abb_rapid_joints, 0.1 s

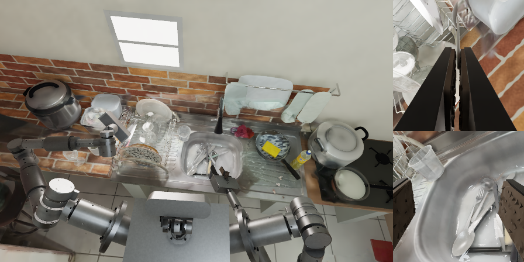R joints 62 -111 -109 -101 69 2 -38, 351 -157 137, 87 35 -35, 12 -84 -53, 56. L joints 42 49 -42 -129 -32 99 143, 480 369 351, 64 18 -75, 48 67 57, 2. Camera -124 -40 1328, 51 1 -86, 6 -100 3
T_ROB_R: MoveAbsJ [62.3,-110.5,-108.6,-101.1,68.7,2.4,-38.1], vmax, fine, tool0;
T_ROB_R: g_MoveTo 55.9;
T_ROB_L: MoveAbsJ [42.2,49.0,-42.5,-129.5,-32.4,99.4,142.8], vmax, fine, tool0;
T_ROB_L: g_MoveTo 1.7;

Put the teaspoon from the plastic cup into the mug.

T_ROB_R: g_MoveTo 56.3;
T_ROB_L: MoveAbsJ [42.5,48.7,-42.7,-129.8,-32.7,99.8,142.6], vmax, fine, tool0;
T_ROB_L: g_MoveTo 0.0;
